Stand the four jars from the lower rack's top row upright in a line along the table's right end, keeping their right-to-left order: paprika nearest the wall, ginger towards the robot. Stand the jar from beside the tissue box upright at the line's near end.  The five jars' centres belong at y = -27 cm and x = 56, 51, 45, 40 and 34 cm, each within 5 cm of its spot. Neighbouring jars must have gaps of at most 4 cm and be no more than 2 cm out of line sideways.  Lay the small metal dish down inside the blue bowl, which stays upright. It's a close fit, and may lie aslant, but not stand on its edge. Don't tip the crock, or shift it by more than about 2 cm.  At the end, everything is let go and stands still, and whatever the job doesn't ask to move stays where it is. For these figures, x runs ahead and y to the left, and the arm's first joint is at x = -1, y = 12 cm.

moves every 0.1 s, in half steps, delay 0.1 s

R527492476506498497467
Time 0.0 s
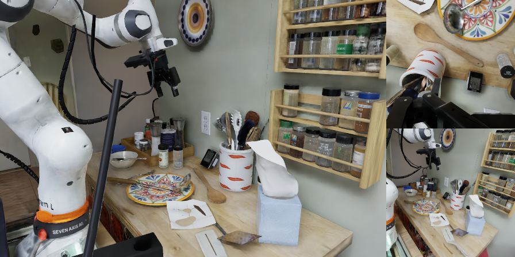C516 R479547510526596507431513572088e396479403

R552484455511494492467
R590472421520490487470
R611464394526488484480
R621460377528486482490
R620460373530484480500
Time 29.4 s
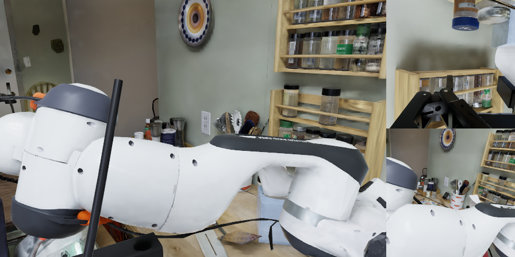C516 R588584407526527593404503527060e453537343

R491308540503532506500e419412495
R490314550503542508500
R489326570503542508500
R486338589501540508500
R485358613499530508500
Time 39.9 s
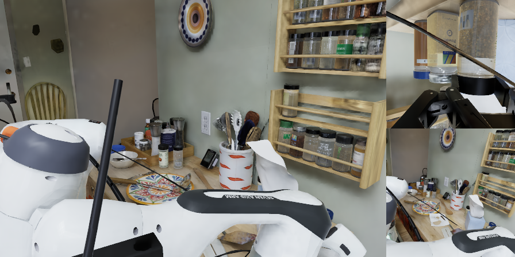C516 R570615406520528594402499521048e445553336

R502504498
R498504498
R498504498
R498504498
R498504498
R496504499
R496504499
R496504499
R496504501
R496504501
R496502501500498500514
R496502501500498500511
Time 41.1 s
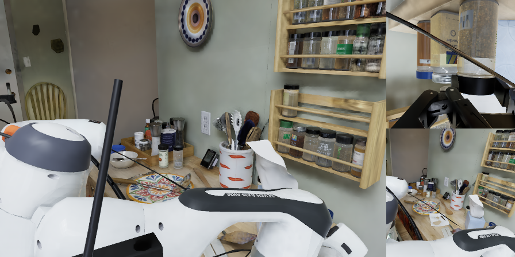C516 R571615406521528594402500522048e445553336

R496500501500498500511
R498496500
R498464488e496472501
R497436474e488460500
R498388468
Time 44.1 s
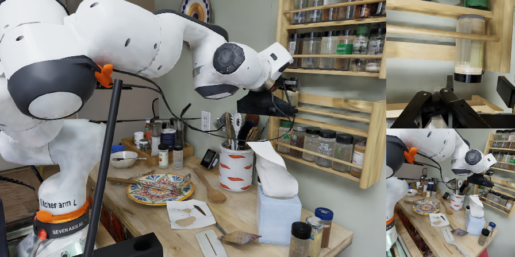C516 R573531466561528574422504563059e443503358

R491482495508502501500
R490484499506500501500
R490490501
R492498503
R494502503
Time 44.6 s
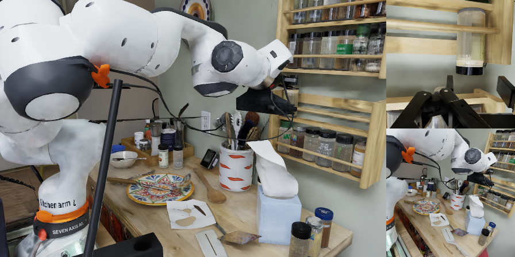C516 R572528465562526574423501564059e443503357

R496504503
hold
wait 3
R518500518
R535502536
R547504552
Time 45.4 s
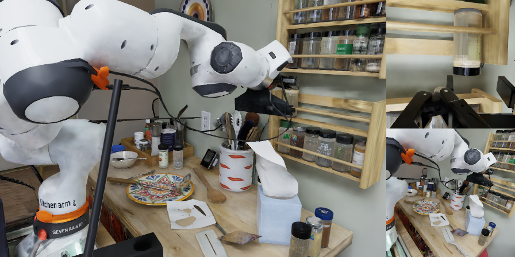C516 R572529467561526575422500563059e445504357

R561506561
R562508554
R558508545
R553506531
R548506524496504497500
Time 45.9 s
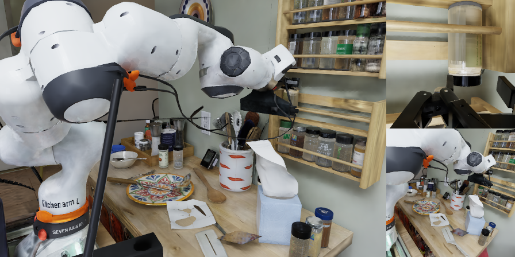C516 R578531476560526576422498562059e453505362

R538502515496502497500
R530500510496502497500
R525498505496502497500
R520498501495502495500
R520498501495502495500
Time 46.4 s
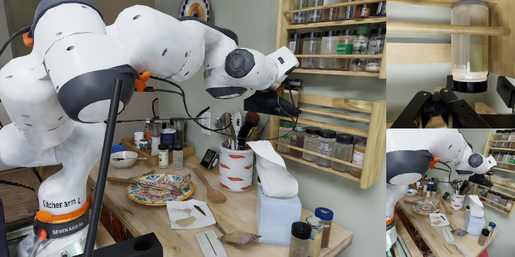C516 R580532478560525575422498563059e457505364

R521498503496502497500
R517498504
R513498504
R506498501
hold
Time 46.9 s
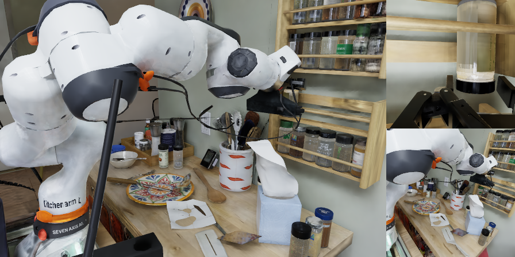C516 R582531478561526575423500563059e458505365

hold
hold
hold
hold
R498500498500500500460
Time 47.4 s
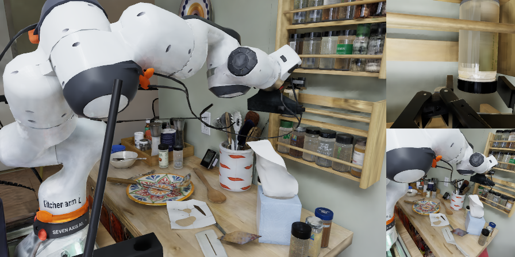C516 R583531478562526574423501564059e458504366

R498500498500500500460
R498500498500500500460
R498500498500500500460
R498500498500500500460
R498500498500500500460
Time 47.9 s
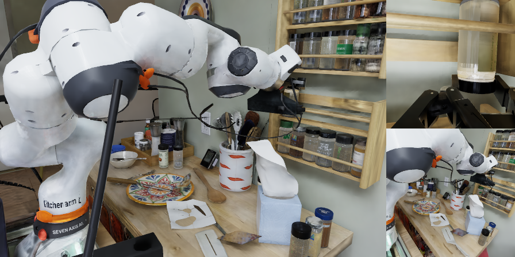C516 R583531478562526574423501564048e458505365

R496494497503500496490
R493488493507500491490
R491482491510498487490
R485474492514496484490
R483468492516496482490
R479464493519494479490
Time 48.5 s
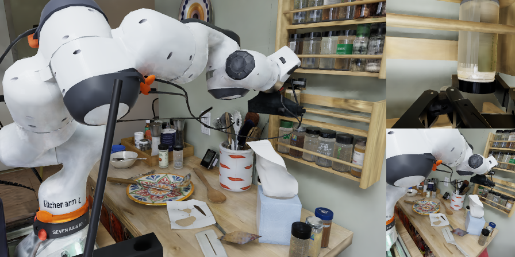C516 R583531476564522573424503565048e459509362

R475464491523494473490
R468464490526494468490
R464466491530494466490
R463466493533494463490
R463466493537494461490
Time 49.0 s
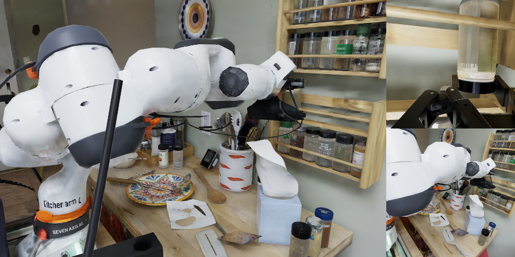C516 R580528473566506575425509565048e462526354

R464466491537494461490
R464470489537494463490e527726478
R466472486537494463490
R459454481530496470490
R453436478525498476490
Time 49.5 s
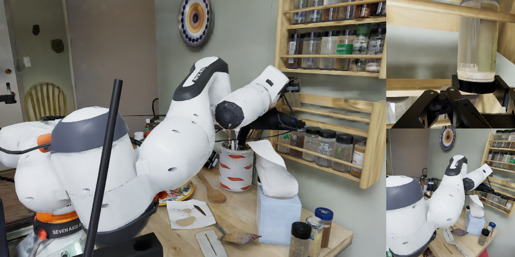C516 R576525470563482576425514565048e465551347

R432432463511498492490
R413432449499498506490
R408458413484492518490
R411488389473486528490e298348420
R444522366466474531490
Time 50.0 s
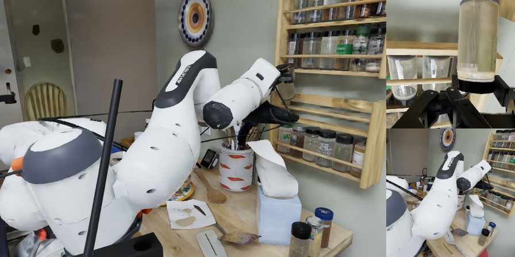C516 R565514458561480576424512564048e452553341

R478546348464466533490
R507552340466462531490
R527542337471458526490
R540536343475456525490
R546536349475456524490
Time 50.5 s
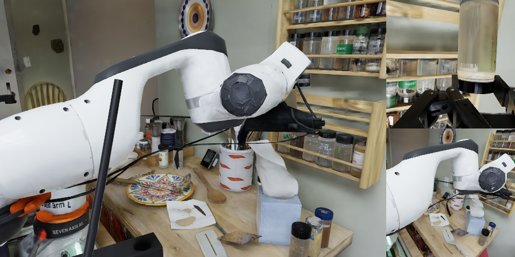C516 R562522426543505590410510543048e426541333

R545552355475458524490
R544568357473458522490
R532600379474464520490
R523624396478468515490
R505650431483476510490
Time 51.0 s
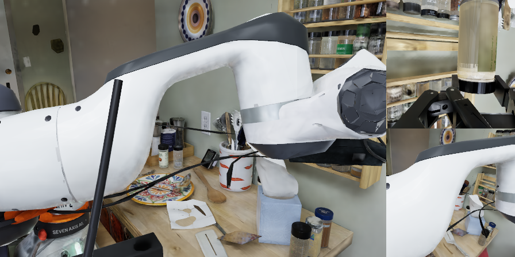C516 R567536398520521596402502520048e433540335

R490664457487482508490
R477670481492488503490
R467670496498492500490
R461666509502494500490e478546487
R458664516e474544489
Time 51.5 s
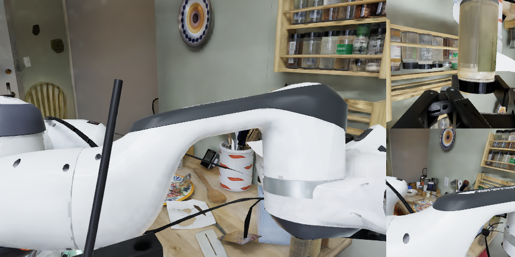C516 R564569392513528595401499513048e436546334

R464656519
R471644522
R479636527
R486632530e508536499
R492616529e516526502
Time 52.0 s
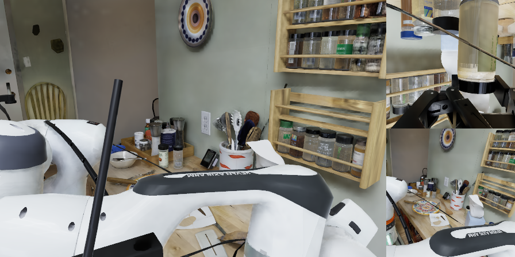C516 R559599394512527595401498513048e434552333

R497602527
R505570522
R508546515
R509522509e519498506
R511508505e517494504
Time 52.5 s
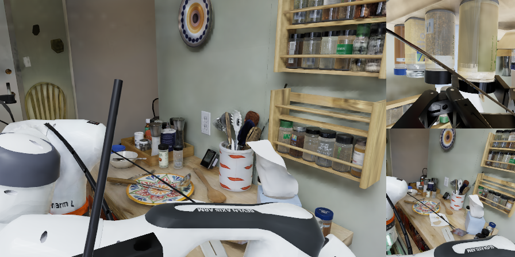C516 R557614397512528595401499512048e436556334

R510504503
R508504503
R506504503
R506504501
R504504501
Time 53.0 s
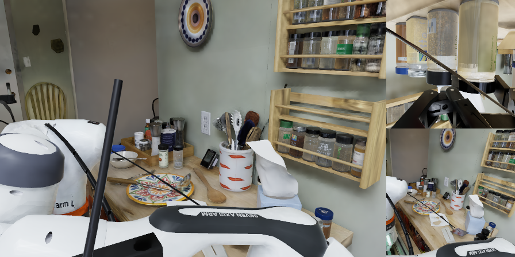C516 R558614397512526596401500513048e437556334

R502504500
R500504498
R498504498
R498504498
R498504498
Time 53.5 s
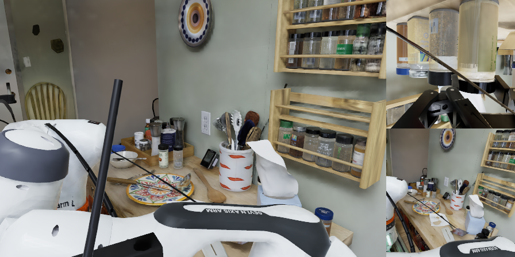C516 R559614397512526596401500513048e438555334

R498504498
R498504498
R498504498
R498504498
R498504498
R498504498
R498502498500500500515
R498502498500500500515
R498500498500500500515
R498496500500500500508e506478503
R498464488e496462501
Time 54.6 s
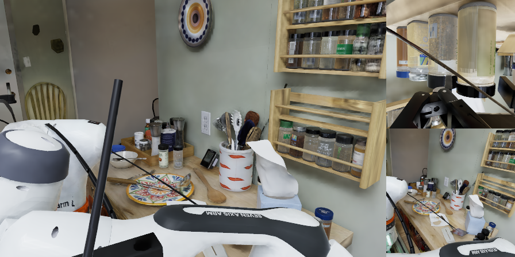C516 R558616396512526596401499513063e438553334

R495436476498502498500
R482430484488514504500
R467432498483528506500
R451448523478540513500
R435462541476544517500
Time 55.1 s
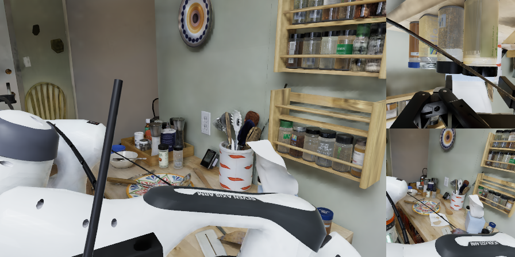C516 R559609392524533591403501525062e431544334

R425474554474546520500
R423480561474548520500
R424484569475550522500
R423488573475550524500
R422494581475550527500
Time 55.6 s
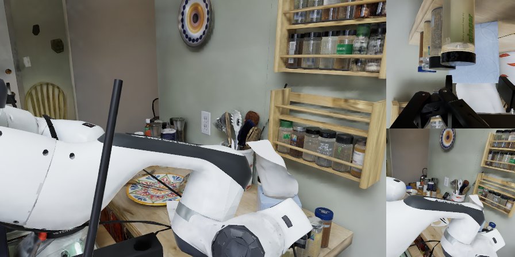C516 R551606398547548574416499554062e417526338

R421500587476550529500
R420508597474550532500
R419514602474550534500
R420520610476550535500
R422524615476552535500
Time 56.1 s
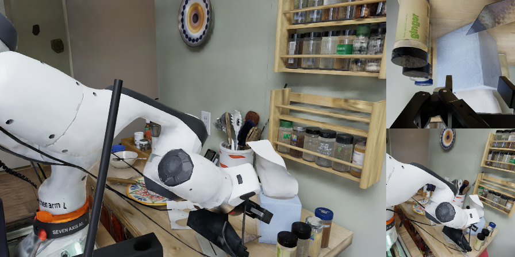C516 R541606415558564550438496578062e421505352

R432518624478552533500
R440512629480554529500
R455496635483554520500e582376770
R470482637484554514500e538392800
R485470631488552504500
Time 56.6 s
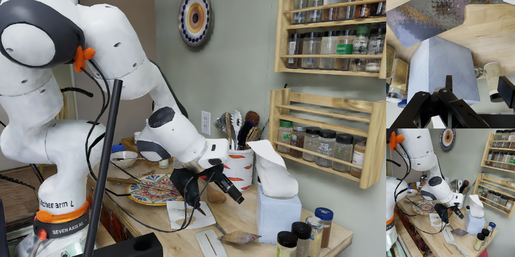C516 R531606441557578526466493594062e437486383

R502462625491550495500
R530464617494546489500
R549468612496542486500
R572486599498536484500
R587504591498530484500
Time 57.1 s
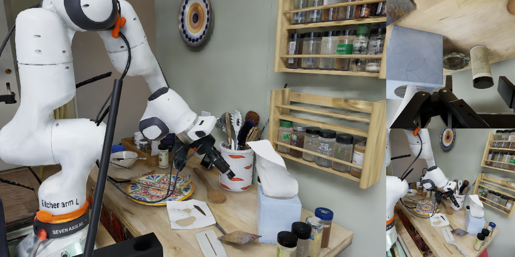C516 R534598465566575508491497600062e434480428

R596526570496526486500
R600544551494522489500
R595552532495518491500e523584642
R588556523495512495500
R560548512500508498500
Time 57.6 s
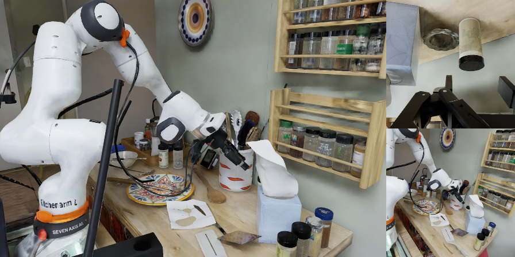C516 R551601476573568498501501600062e429490457

R535534507502506502500
R513524508504504503500
R501516510507502505500
R495516511507502507500
R493516507507502507500
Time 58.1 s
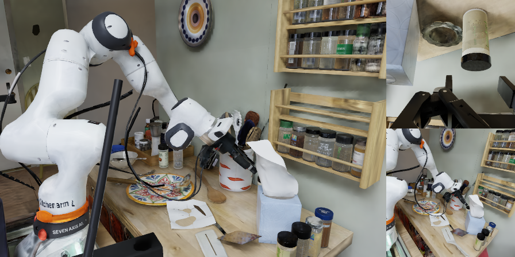C516 R556604476574567496503503600062e433496465

R495514505507500505500
R496508503504500503500
R496502501
R498494500
R496492503
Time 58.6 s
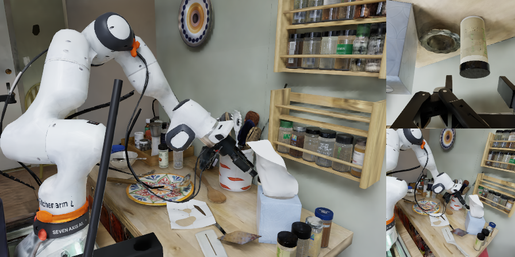C516 R556606476573568496504501600062e434496464

R496494503
R496498499
R496500497
R495502495
R495502493
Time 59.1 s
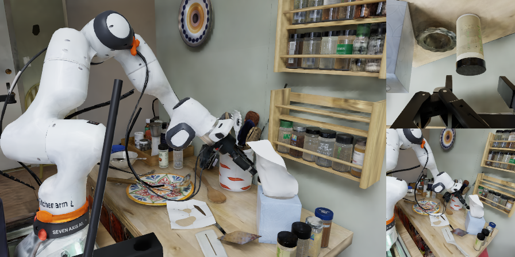C516 R556605477573569498504499600062e434495463

R495502495
R497500496
hold
hold
hold
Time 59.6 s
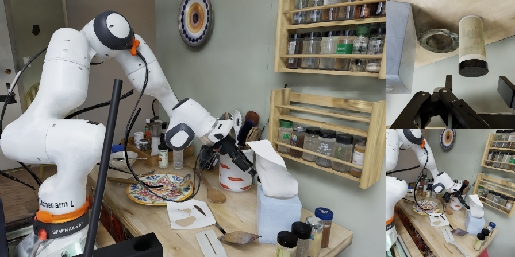C516 R555605477573569497504500600062e435495463

R517514504
R533528506
R547540504
R559544502
R561546502
R557546505502506498500
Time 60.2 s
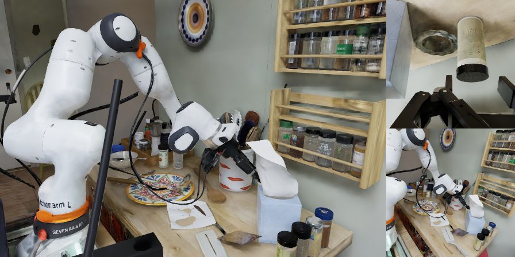C516 R560609477572569499501500600062e440497463

R551546505502506498500
R547546506
R537540505
R529532502
R520526501
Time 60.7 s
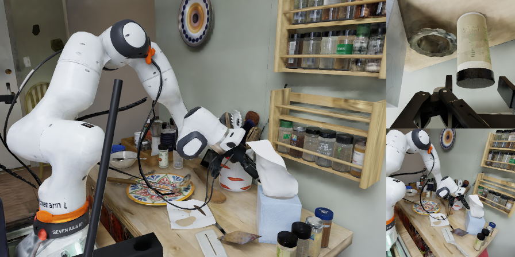C516 R565613478572569499502500600062e446500464

R516524502
R514522502e503526526
R514522500e503526526
R514520496
R509514495
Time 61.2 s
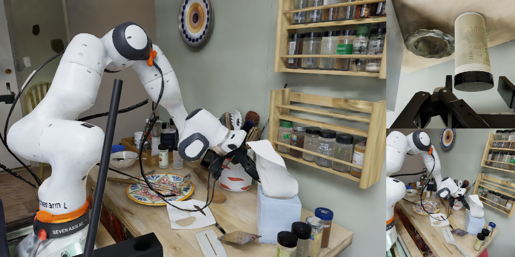C516 R566615478573569499503499600062e447502466

R506506499
hold
R499498504
R496498503
R496500501
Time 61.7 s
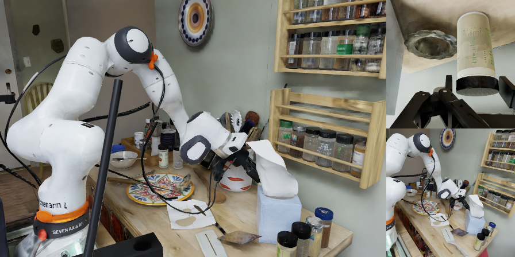C516 R568616478573568497504500600062e447504468

R496500499
R496498499
R496498501
R496498501
R496498501
R496498501
R496498501
R496498501
R496498501
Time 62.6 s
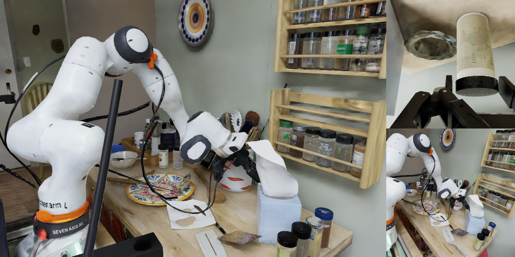C516 R568616478573568497504500600062e447504468

R496500499
R496500499
R496502497
R496502497
R496502499
hold
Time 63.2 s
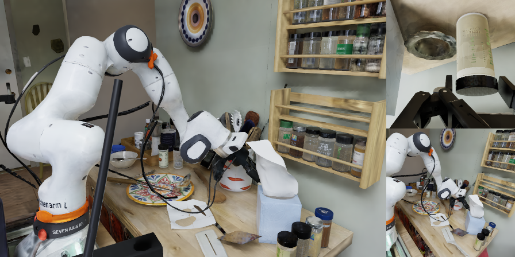C516 R567616478573569497504499600062e446504467

hold
hold
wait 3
R502498500498500500460
R502498500498500500460
R502498498498500500460
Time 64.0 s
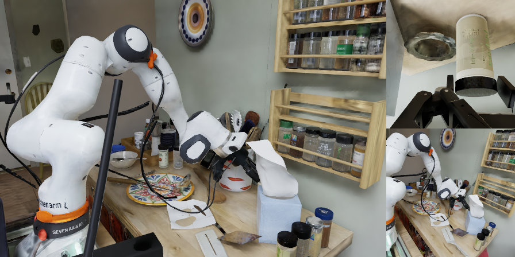C516 R567616478573569498503500600050e446504467

R502498498500500500460
R501498496500500500460
R503498496500500500460
R490482497
R478468499
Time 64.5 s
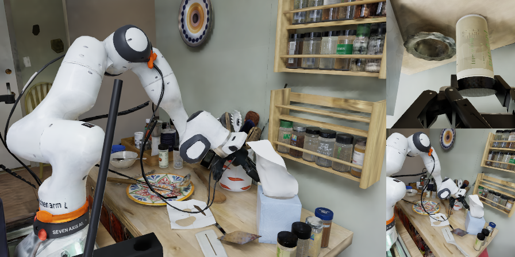C516 R567616478572569498503500600050e445503467

R468456502509506495490
R461450509521508489490
R424460508522498499490
R391468502519486510490e482412393
R363472486513472520490
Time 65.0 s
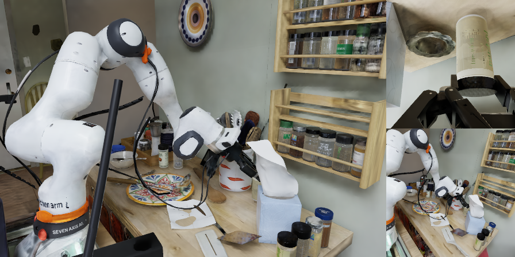C516 R558612479573569502502495600050e442496460

R347466474510464527490
R361442440507464521490
R382424415506464515490
R413408393505470507490
R436402383506476503490
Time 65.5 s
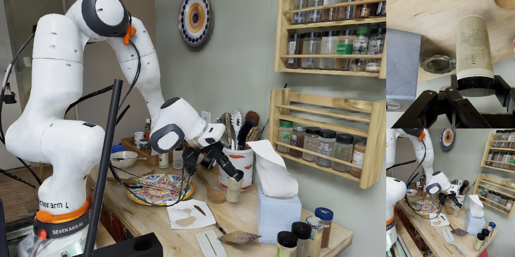C516 R537605467563577513483496599050e435481433

R455402377506476499490
R469402375507476495490
R478414366505466493490
R481428355503460492490
R486456361499452494490
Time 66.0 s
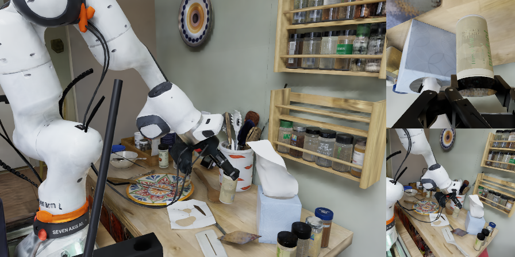C516 R531594442557578524466497594050e421477399

R489476370497446494490
R495502384494442497490
R501522389492442499490
R520528374494446497490
R541528355496450497490
